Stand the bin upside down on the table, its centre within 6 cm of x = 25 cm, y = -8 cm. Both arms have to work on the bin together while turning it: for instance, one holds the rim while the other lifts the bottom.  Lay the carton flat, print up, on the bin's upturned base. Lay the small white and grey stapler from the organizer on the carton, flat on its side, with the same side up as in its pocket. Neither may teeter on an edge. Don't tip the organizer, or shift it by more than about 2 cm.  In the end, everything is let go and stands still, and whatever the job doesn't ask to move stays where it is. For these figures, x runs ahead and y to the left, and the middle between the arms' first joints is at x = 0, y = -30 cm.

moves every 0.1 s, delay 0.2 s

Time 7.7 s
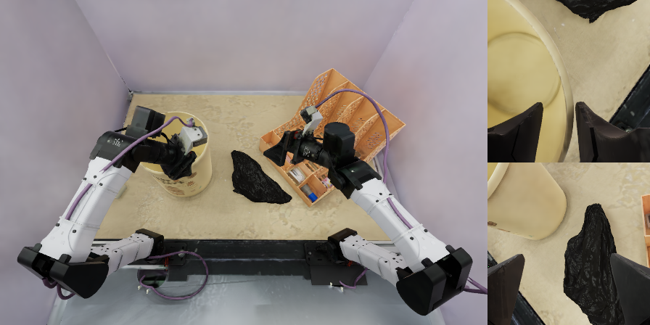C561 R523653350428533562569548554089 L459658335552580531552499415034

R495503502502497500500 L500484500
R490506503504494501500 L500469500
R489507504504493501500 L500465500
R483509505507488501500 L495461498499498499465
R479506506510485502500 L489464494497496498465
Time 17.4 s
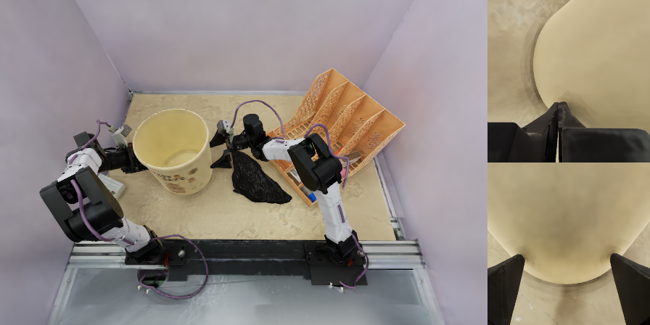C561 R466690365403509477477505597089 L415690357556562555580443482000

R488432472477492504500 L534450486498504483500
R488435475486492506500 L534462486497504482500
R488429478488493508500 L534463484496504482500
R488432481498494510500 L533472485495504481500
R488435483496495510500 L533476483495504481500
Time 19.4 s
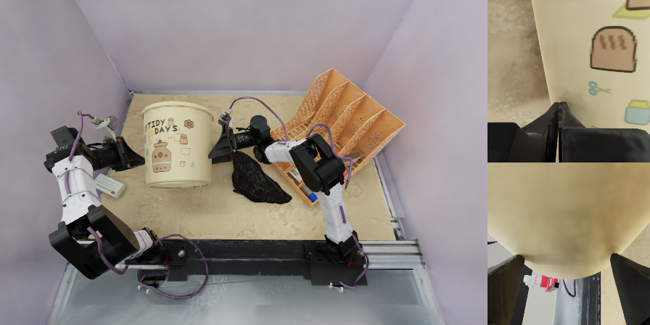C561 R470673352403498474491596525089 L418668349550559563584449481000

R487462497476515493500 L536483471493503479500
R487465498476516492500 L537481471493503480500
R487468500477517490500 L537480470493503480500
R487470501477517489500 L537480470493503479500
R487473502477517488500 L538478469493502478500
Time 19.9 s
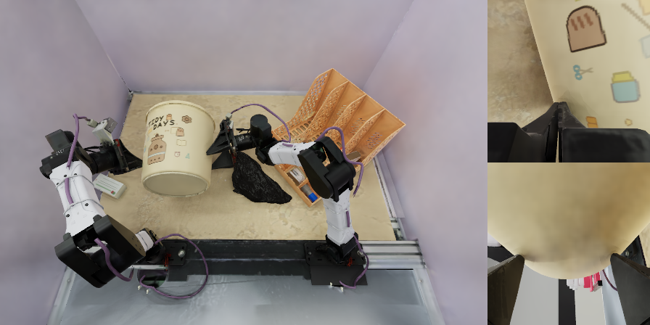C561 R471666347403503476505600492089 L419665345548559565585450483000

R488476503477518487500 L538477469493502478500
R489478503477517485500 L539475469493502478500
R489480503477517484500 L540473470493502478500
R490482503478516483500 L540471471494502478500
R489482503478515482500 L539468472495502478500
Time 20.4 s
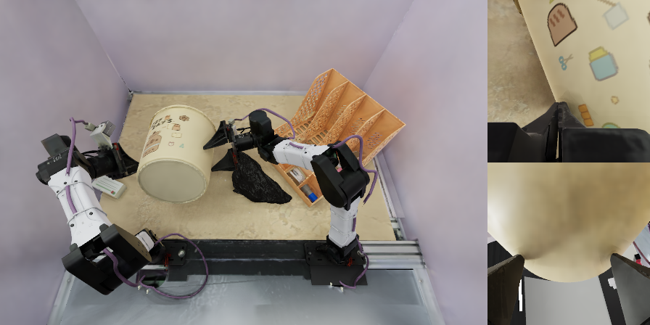C561 R471660345403511479518592465089 L420664340546560565585450485000

R489487502479514482500 L539469473497502478500
R490491500479512481500 L539472474497502478500
R492496498479511480500 L540475475497502477500
R492498495478509480500 L540476476498502477500
R494505495478508479500 L539482477498502478500
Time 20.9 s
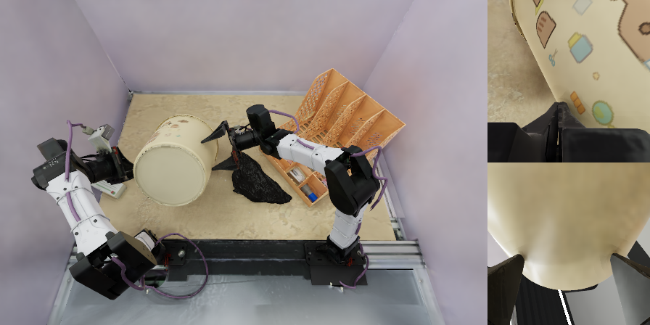C561 R471655345405526482531571437089 L421662335544562564586450489000

R497510495478507479500 L538489477498502479500
R498521494477506478500 L537499477498502479500
R498530495477506478500 L535506478498501479500
R498540498477505478500 L532513480498501481500
R498544500479505480500 L529513483499501482500
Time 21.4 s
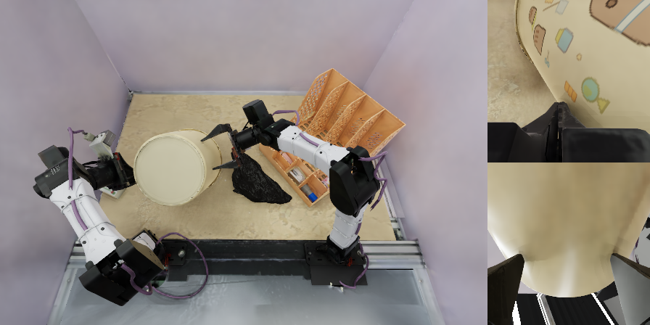C561 R472656345410539478540547421089 L423664331543563565586450491000

R498537501483504483500 L527509487500502483500
R501541498485504483500 L526508487498502483500
R503546497485504483500 L525507488497502483500
R505549496485504482500 L524506488496501484500
R505550494486504482500 L522505488496501485500
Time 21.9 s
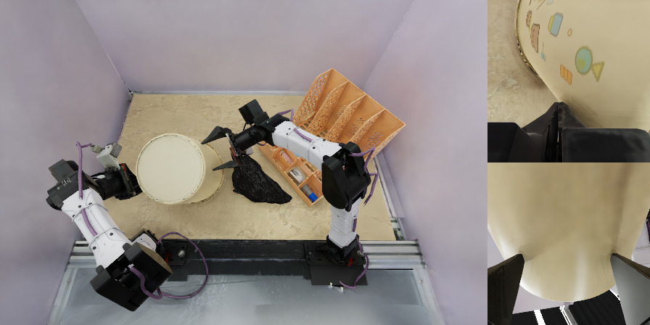C561 R471661347415545474542530414089 L424672328543562566586449491000

R506552493486503482500 L520504489496501486500
R506554492486503481500 L519504489495500486500
R506554491486503481500 L516504490496500488500
R506552490487502482500 L514502492497500489500
R506541487488501485500 L512498494498500490500
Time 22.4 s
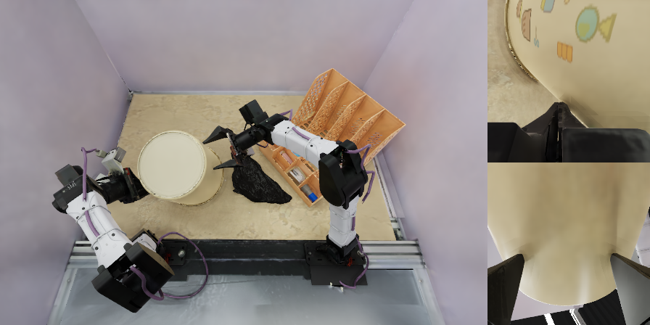C561 R472666349416548474540523411089 L427676326546562564584446492000

R506527485490499489500 L510495496500500491500
R504515485493497493500 L509493498500500492500
R502507485495497497500 L508493499501500492500
R502506485496497497500 L508493499501499492500
R502506485496497498500 L507493499501499492500
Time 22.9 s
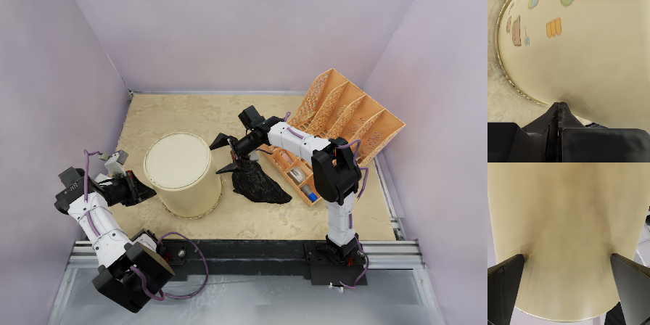C561 R473676350422557473538509408089 L428677325547563562583445493000

R502506485495497498500 L507494499501500492500
R502506485495497498500 L507494500501500493500
R502506486496497498500 L507494500502500494500
R502506486496497498500 L507494501502500495500
R502506486496497498500 L507494501502501495500
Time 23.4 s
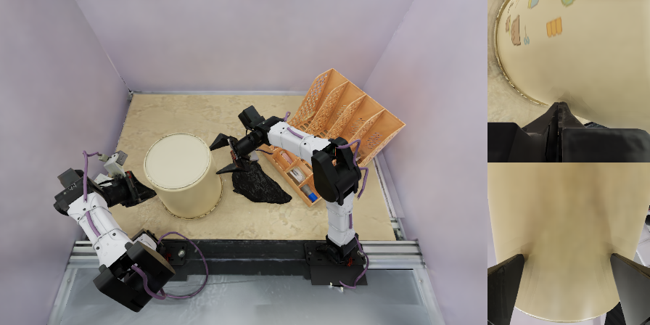C561 R474676350422557473538509408089 L428677324547562562582443494000

R502506487496497498500 L506494501502501495500
R501506487496497498500 L506494501502501495500
R501506487496497498500 L506494501502500495500
R501505487496497498500 L506494501502500495500
R501505487497497498500 L506494502502500495500
R501506487497497498500 L506494502502500495500
R501505487497497498500 L506494502502500495500
R501506487497497498500 L506494502502500495500
R506502493498498499500 L500495499501500497500
R511498499 L494495497501500498500
R518493502502497499500 L483495495500497501500
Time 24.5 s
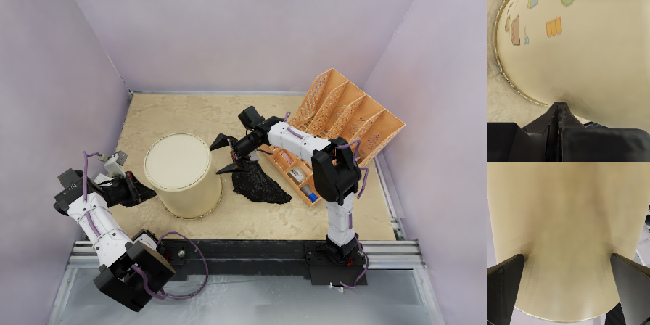C561 R474676350422557473538509408089 L428677324547562562582443494000

R525489506506495498500 L473495494500496506500
R532486506512492497500 L460496495500491513500
R537484507517489495500 L452501493498489520500
R543487506520487493460 L450507494495486523540
R548491506521487491460 L449511496493485525540
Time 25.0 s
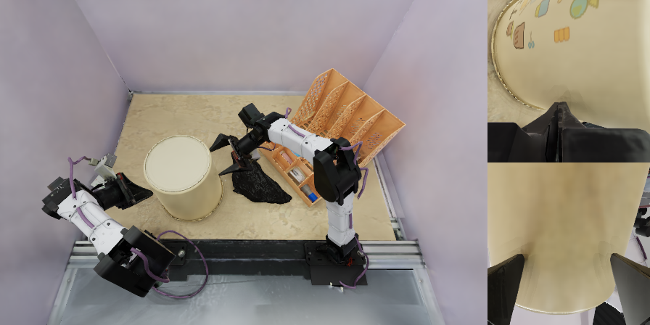C561 R476673347425559469546513412089 L425673323547556568577436500000

R553497504522487490460 L449516499491483526540
R557501503523486489469 L447520502490480528540
R559500502524486490474 L445524504489476527540
R560494503526485491487 L445527505488474525529
R560491503527485492500 L442526507488472525507
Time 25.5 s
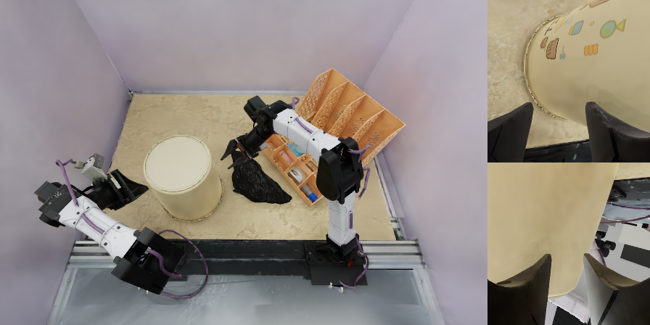C561 R486673346436571471564528428028 L417673324529559575582444512066

R561493502527485491500 L438523509488470526500
R561498501526485490500 L434520510490468527500
R561502501525485489500 L432516511491466528500
R561503501525485489500 L429513512493464529500
R561503502525485489500 L428509513494464530500
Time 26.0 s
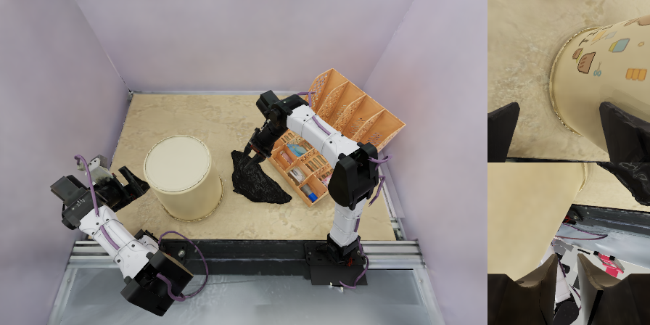C561 R502671344447583482580542457021 L411682328507569572584457533083

R561503502525485490500 L427506513496463531500
R560502503526485490500 L426502513498462531500
R560502503526485490500 L426500513499461531500
R558502505527485490500 L426497513500461531500
R557502507527485490500 L426495513500461532500
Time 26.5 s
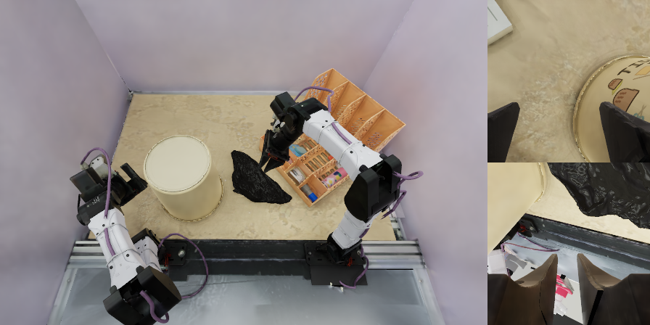C561 R516671341456589493589543484021 L404689332484574566580471552083

R557503508527485490500 L427492513502460532500
R555505510527486490500 L428489512503460533500
R553507511527486490500 L429486512504460533500
R547512515528486490500 L431482511505461533500
R542516520528485490500 L433479510507463532500
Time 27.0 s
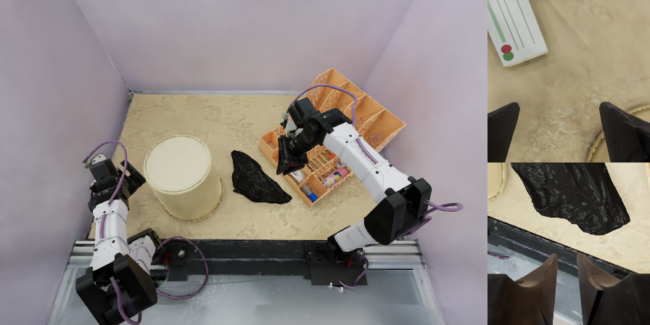C561 R531672339462592509592537514021 L395697336458574552569488571083

R537520525528485490500 L442475506508469529500
R534521529528486490500 L450469503509474526500
R527515527522491492500 L458468500509479523500
R526511527522493493500 L463470498508482520500
R524509527521494494500 L465472497506483519500
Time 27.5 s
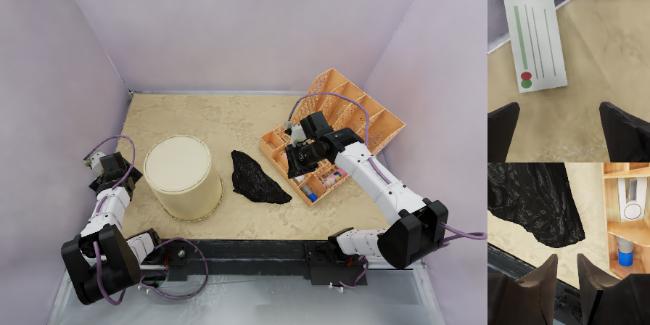C561 R541680340465590525588522542021 L386700340440569541555499584083

R525510524520495494500 L467474496506484518500
R523507522517497495500 L468475496505485518500
R522504522516498496500 L471478495504486516500
R521503520514499496500 L475481494503488514500
R522504518513500496500 L480486492501489511500
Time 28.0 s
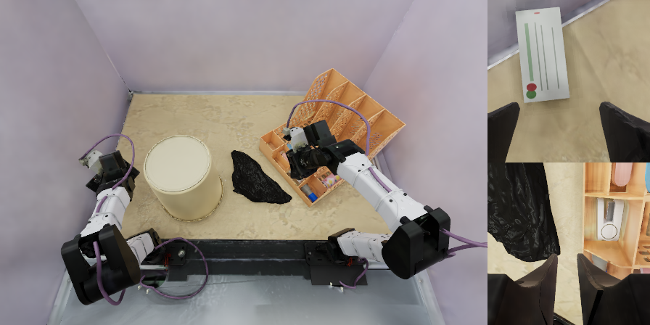C561 R544685344465587535582511556021 L383697341434563541551498586083

R521504517513500496500 L485490491499491509500
R521504516513500496500 L488494490498493507500
R521503516512501496500 L491496491498494505500
R519500515510502497500 L494498493498496503500
R518499514508504498500 L497500494498497502500
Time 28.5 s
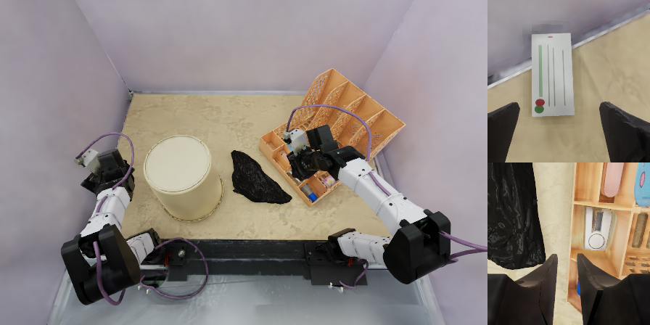C561 R546687346464584540578504563021 L378693341426556538545499589083

R518498512507505498500 L499501496
R517499510506506498500 L500501498
R517499509505506498500 L501502499
R517498509505506498500 L502502500
R515498508504505498500 L502502500
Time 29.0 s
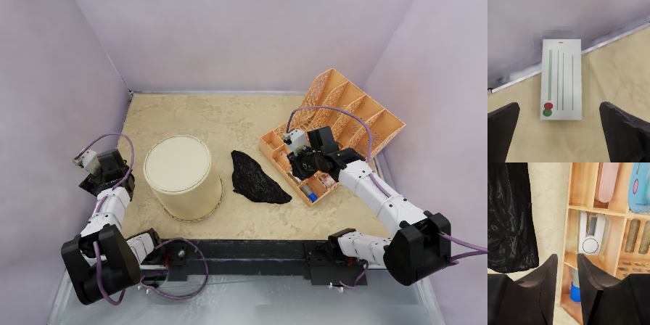C561 R546688348463583543577500564021 L377693340423554534541501591083

R509499505503503499500 L502502500
R504500502 L501502499
L501502500
L501502500
hold
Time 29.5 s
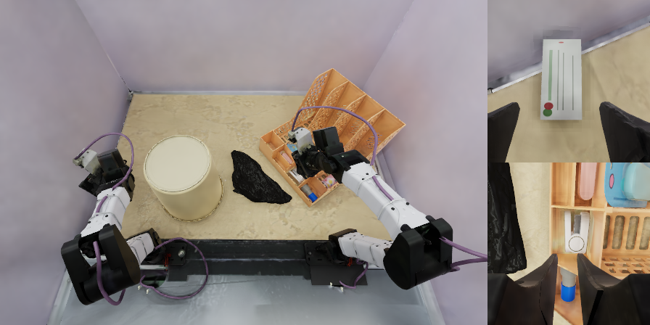C561 R550687350467581548579497561021 L377693339423554534541501591083

hold
R497510505 L492509504
R493519510 L483517509500500501500
R491527513 L477523513501500502493
R490530514498499500500 L476520515504501503493
R489525513 L479510519507502504495
R490518512 L481501520509502505500
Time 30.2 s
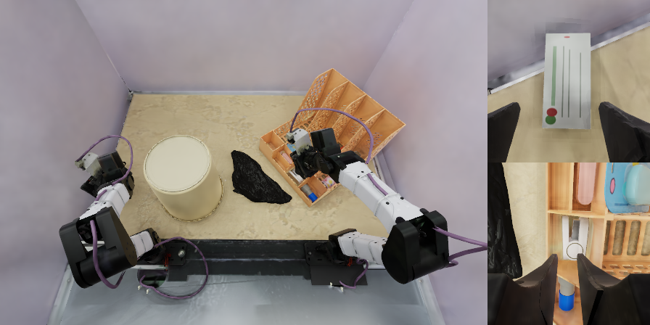C561 R550694352467582547580497560021 L373703339424558529540507592077

R490514509 L484499519509502505500
R492513505 L487500515507502504500
R492512503 L490500512506502503500
R493512502 L491500511505501503500
R493512501 L492500510505501503500
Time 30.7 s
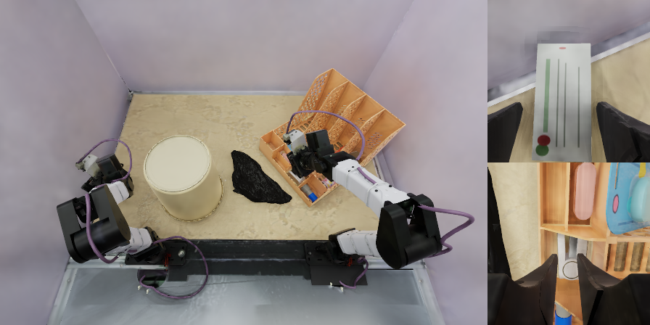C561 R549699355467581548580496560021 L368707342423555531540505591077

R492512501 L492501508505501502500
R492513500 L492502507505501502500
R493510499 L493498507505501502500
R494508498 L495496508504501502500
R495507498 L496494507504501502500
